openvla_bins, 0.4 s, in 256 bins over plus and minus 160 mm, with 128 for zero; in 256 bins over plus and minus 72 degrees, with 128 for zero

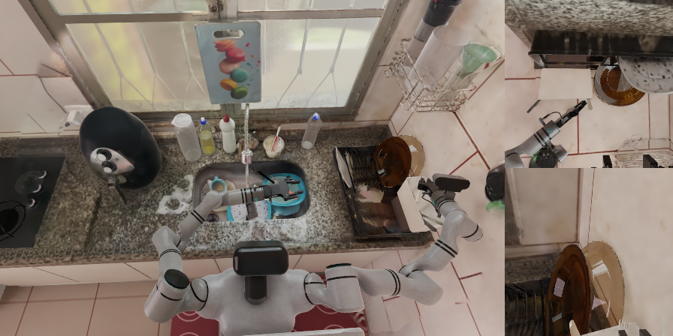R 683 53 1072, 22 -37 90, 97 11 -19, 18. L 172 74 1042, 98 -15 10, -18 -83 52, 40. Camera 1150, 0 -53 -85

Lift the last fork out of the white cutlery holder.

129 130 139 128 128 128 71 128 128 128 128 128 128 160
